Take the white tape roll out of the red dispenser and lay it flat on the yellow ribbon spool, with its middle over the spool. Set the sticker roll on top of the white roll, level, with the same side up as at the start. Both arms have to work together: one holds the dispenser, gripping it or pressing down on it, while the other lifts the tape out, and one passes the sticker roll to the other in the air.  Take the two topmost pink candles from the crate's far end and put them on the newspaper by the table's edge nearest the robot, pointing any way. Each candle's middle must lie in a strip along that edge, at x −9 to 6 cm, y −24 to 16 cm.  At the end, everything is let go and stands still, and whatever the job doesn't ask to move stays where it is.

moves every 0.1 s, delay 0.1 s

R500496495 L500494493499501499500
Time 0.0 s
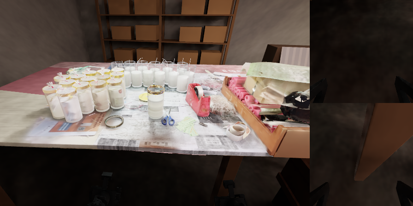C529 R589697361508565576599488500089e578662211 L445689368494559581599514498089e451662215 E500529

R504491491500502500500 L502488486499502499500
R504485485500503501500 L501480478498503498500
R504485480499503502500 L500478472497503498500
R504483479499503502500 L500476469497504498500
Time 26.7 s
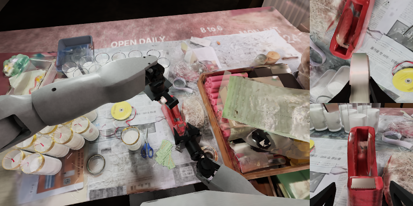C562 R530683313468525591594501533071e621637189 L503654338516598512424520438020e401593275 E490562

R520499467499503499500e512480471 L457503507509483496490
R521502467499504499500 L457504506509483496490
R521504469499504499500 L458504506509483495490
R522505470499503500500 L459504506510483495490
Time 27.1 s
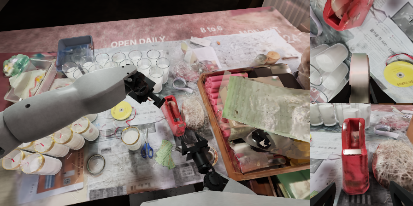C562 R539685301473527593596501528071e625631179 L488655341519594529442534426020e390595263 E490562

R524504471499504500500 L458506505509483496490
R524504471499504499500 L458506504509483496490
R522504470499504499500 L459505505509483495490
R521504470499504499500 L458504505509483495490
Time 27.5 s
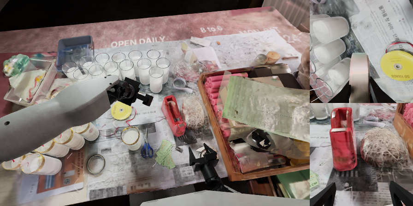C562 R548688290480529594598501521071e630623172 L474657345516587546463549421020e382597251 E490562

R522504471499504500500e517478492 L458508504508483496490
R522504471499503500500e519478496 L460511503508483496490e493512467
R522504472499502499500 L469519501506487497490e498516472
R520503476499503499500 L477526500505490497490
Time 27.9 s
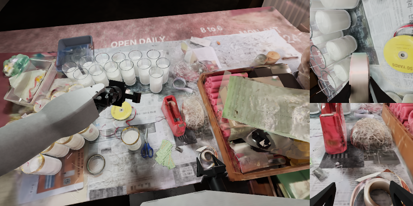C562 R557691279486531594599500515071e634616167 L460658349510579560484561422020e378600241 E490562

R512502481 L484525496502494499490
R506500489500501500505e509492504 L492521496
R503498495500501500505e509495508 L497515499
R501496499 L498510503
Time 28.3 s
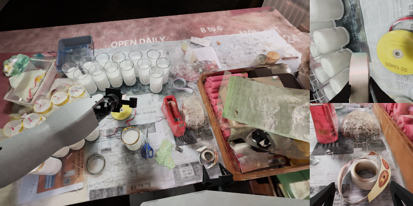C562 R562693270491534594599500510074e637611165 L454669347507578562490563423020e379605235 E490562

R502495503 L498510502
R501495501 L501509501
R500496500 L501507500500499499490
R500495501 L500506501e504507496
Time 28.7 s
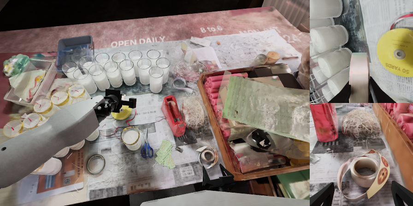C562 R563693270490534594599500510076e639611166 L453672348506577563491563423020e380606235 E490562

R499495502 L500506500e504507496
R499495502e505499508 L500508499
R499495503e505499508 L501505499
R498496502
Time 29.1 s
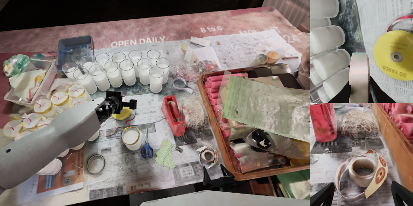C562 R563693269491534594600500510076e639611167 L454675348506578563492563423020e381608234 E490562

R498496503 L500498502
R499497502 L500497502
R499497500 L500497502
R499498500 L499498501
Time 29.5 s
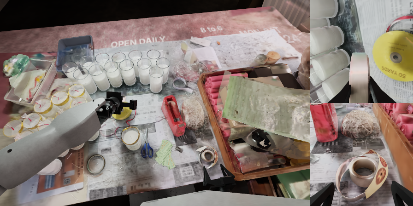C562 R563693270490533594599500511076e640610168 L454676348506578563492563423020e381609234 E490562

L500498501
hold
hold
L500498500
L499498500
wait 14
R500498500
R500501505 L501507501
R500504510 L501516502
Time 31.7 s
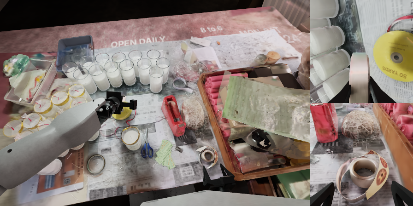C562 R563693270490533594599500511076e640611168 L454676348506577563492564423020e381609234 E490562

R500507517 L502527502
R500509519 L504533500
R499510521 L505529498
R498510521500501500500 L504522497
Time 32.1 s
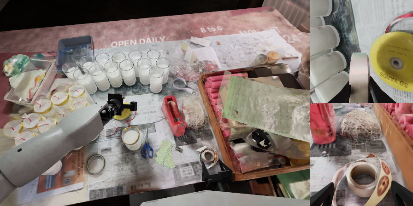C562 R563696276490532594599500511076e639614171 L453685350506577564492564424020e384612234 E490562

R499510520 L502511499500501500540
R499509519 L502504501501501500540
R500505512500501500460 L501502500500500500540
R500502506500501500460 L501501499500500500540
